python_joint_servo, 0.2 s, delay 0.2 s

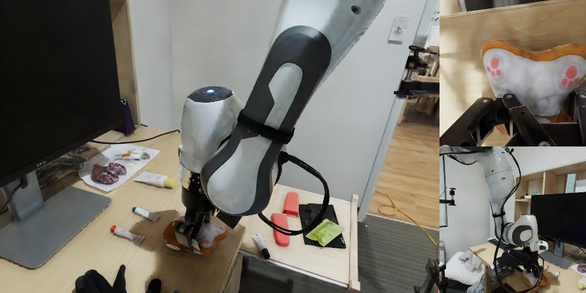R joints -2 36 -1 -125 -15 168 6, 567 -19 33, 10 -6 -99, -12 99 -7, 48. Camera 267 376 519, 48 -74 -46, -83 -56 5
arm.servo_j([-0.034, 0.625, -0.013, -2.183, -0.269, 2.932, 0.107])
arm.gripper.move(0.048)

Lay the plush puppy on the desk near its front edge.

arm.servo_j([-0.040, 0.622, -0.010, -2.193, -0.266, 2.940, 0.110])
arm.gripper.move(0.016)
